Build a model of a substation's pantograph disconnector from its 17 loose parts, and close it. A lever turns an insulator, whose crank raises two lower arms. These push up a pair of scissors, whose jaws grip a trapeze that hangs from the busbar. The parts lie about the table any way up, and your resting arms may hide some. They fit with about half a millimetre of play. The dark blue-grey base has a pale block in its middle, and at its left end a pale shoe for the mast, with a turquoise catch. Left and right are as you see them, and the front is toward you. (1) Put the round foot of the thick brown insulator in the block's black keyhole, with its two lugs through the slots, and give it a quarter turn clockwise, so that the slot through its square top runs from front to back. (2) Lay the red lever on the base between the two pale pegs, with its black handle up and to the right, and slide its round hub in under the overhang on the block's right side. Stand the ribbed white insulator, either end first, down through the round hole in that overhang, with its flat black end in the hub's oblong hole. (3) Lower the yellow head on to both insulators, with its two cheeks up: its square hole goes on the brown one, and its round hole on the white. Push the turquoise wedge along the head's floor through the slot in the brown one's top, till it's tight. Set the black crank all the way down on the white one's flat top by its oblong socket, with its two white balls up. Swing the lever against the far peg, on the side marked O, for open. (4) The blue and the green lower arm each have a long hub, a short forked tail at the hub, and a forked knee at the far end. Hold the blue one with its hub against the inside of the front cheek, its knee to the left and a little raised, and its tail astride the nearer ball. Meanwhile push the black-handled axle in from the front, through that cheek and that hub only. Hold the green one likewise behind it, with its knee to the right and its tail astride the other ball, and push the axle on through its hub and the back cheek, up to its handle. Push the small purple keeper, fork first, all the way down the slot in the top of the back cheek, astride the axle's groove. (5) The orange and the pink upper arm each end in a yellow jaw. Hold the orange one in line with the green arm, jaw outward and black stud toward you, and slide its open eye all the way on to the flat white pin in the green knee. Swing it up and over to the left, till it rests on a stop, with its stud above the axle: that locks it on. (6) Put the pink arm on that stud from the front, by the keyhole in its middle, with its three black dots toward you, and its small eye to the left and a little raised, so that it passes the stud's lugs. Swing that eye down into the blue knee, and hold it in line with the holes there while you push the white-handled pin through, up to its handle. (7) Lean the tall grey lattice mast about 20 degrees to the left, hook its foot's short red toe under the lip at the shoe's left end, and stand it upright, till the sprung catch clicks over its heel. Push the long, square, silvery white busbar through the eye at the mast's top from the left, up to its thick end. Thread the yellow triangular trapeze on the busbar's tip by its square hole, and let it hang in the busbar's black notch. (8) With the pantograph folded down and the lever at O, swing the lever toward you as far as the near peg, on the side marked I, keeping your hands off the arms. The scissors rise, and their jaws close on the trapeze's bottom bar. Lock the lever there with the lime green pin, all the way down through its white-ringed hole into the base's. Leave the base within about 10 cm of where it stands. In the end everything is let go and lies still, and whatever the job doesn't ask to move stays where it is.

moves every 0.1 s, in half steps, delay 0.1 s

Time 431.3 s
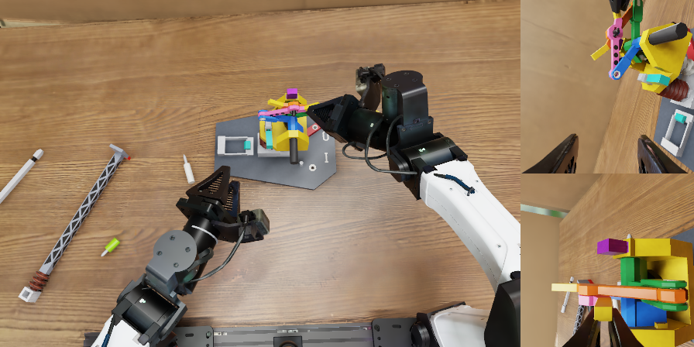C571 R515679341426547548554584500008 L480677310533520592535588468040

L451552486472466465500
L455552486474466466500
L454554489476466465500
L449556492474464466500
L448560490473464467500
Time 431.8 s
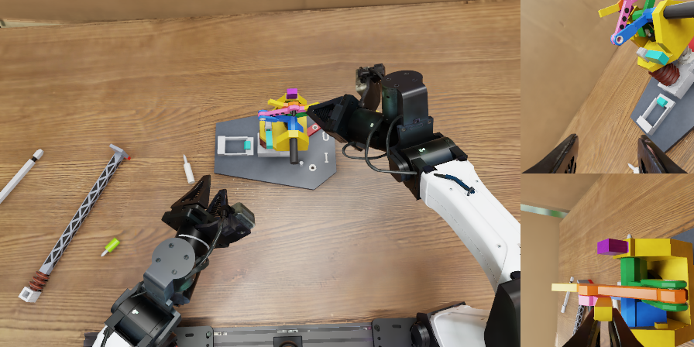C571 R515679341426547548554584500008 L473681308522526594558574466040

L451554491474464466500
L454550492476464465500
L454550492476464465500
L456552492474466466500
L459552493474466466500
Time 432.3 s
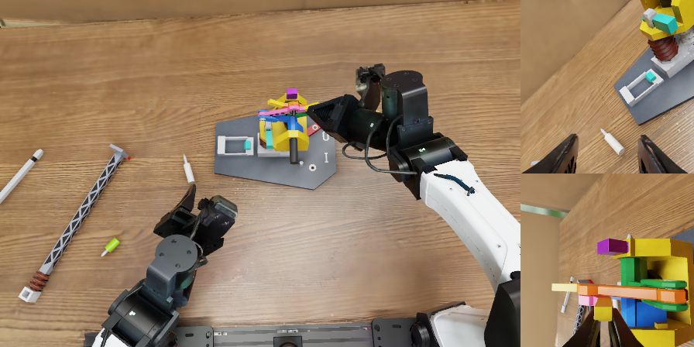C571 R515679341426547548554584500008 L466689306511539592577554468040

L463550493474468466500
L466548494474470466500
L470542497476470465500
L472536498477472462500
L476534501477472462500
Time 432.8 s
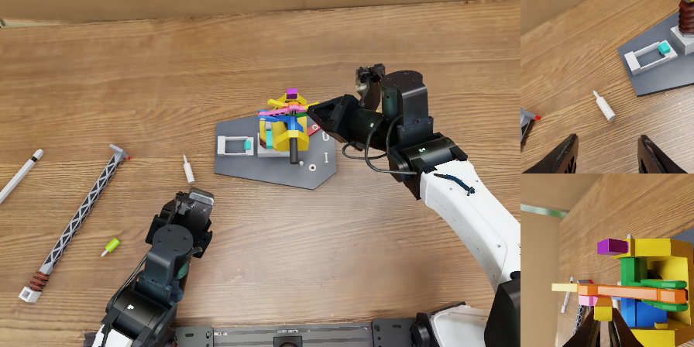C571 R515679341426547548554584500008 L458699306500554584593531480040

L477532502480472463500
L478534506481472465500
L479536508481472465500
L482534513480472468500
L486528516484476472500
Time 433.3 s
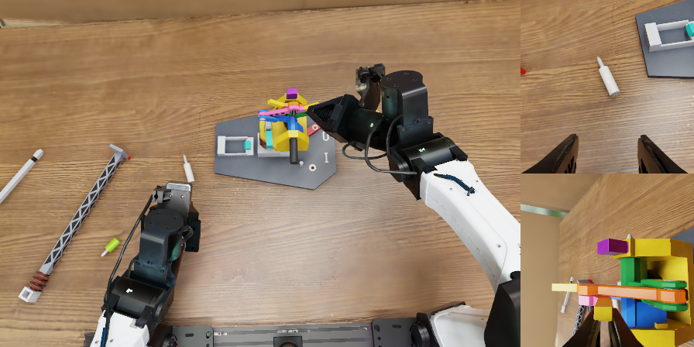C571 R515679341426547548554584500008 L453707306496565576599511495040

L489518514489482478500
L495514516495490485500
L500510518500494491500
L500508518500498496500
L498510514
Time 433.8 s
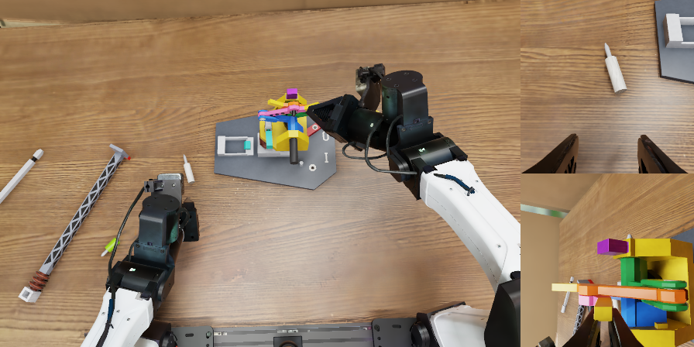C571 R515679341426547548554584500008 L451712310496571571600501505040

L498510514
L498508514499498498500
L495508513
L495504509
L496500506
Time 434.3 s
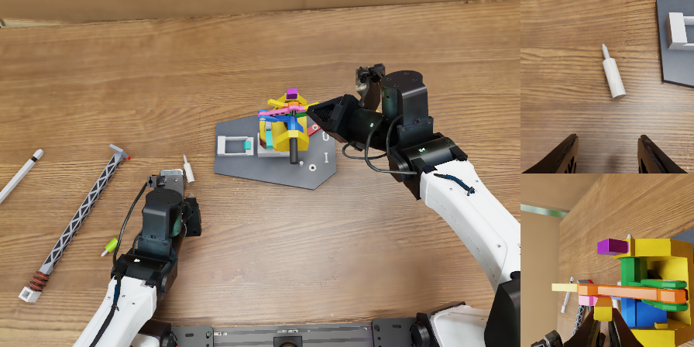C571 R515679341426547548554584500008 L452715312496571570600501505040

L495498504
L495496504
L495496504
L497496504
L496498502
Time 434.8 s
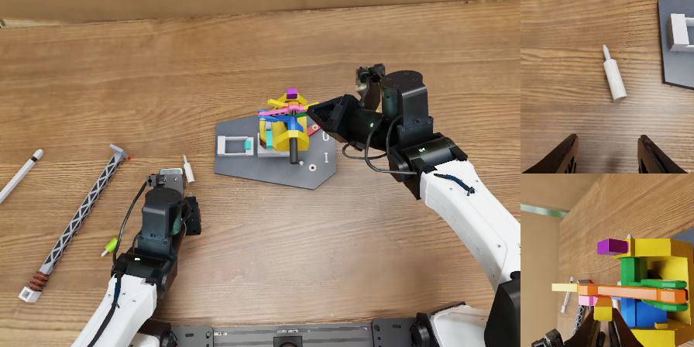C571 R515679341426547548554584500008 L451715312496571570600500505040

hold
hold
hold
hold
L503498510504486498500
L503496521505470497500
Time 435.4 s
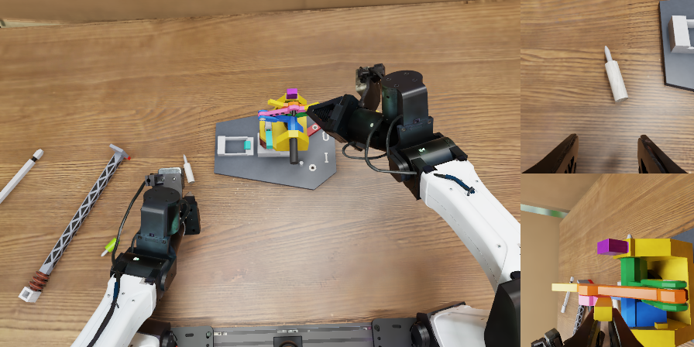C571 R515679341426547548554584500008 L451714313496571570600500506040

L516506528504462498500
L523516529502460499500
L515528531503462501500
L504534531503464501500
L492524520502472504500
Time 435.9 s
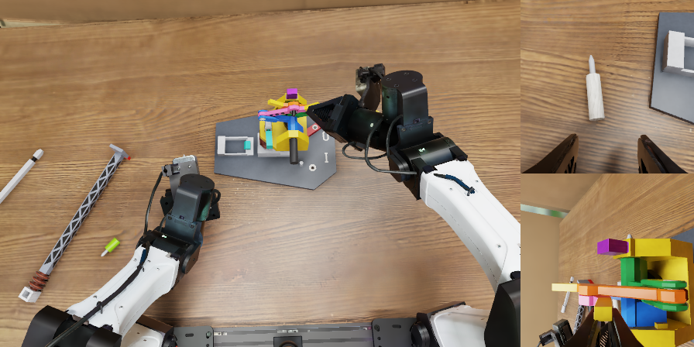C571 R515679341426547548554584500008 L458718319487571569598498521040

L486522516502482504500
L482516518504488503500
L481520516500492504500
L480522510498494505500
L485514505498496505500
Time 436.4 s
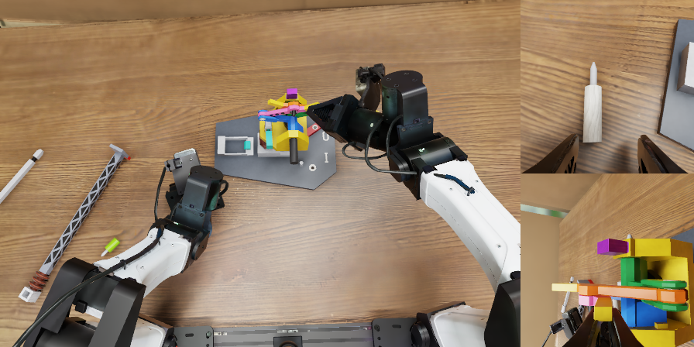C571 R515679341426547548554584500008 L457722324481571568596497529040

L487514502
L489516501
L489520501
L487522497
L488524495495498504500
